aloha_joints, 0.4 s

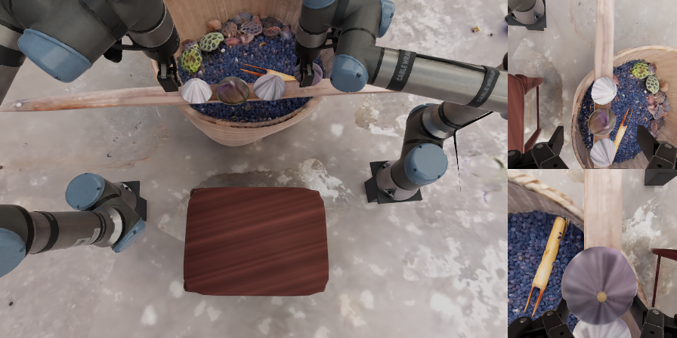R joints -22 -84 -101 -86 90 158, 290 -159 485, 0 1 -100, -100 0 0, 74. L joints -140 -77 -76 -108 100 221, 191 171 705, 24 0 -97, 97 0 24, 87. Camera -242 24 1282, 29 -2 -96, -8 -100 -1
[-2.435, -1.337, -1.330, -1.890, 1.754, 3.857, 0.99, -0.384, -1.459, -1.755, -1.493, 1.570, 2.752, 0.84]

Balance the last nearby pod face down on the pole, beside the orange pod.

[-2.435, -1.337, -1.330, -1.890, 1.754, 3.857, 1.00, -0.357, -1.471, -1.780, -1.457, 1.570, 2.777, 0.38]
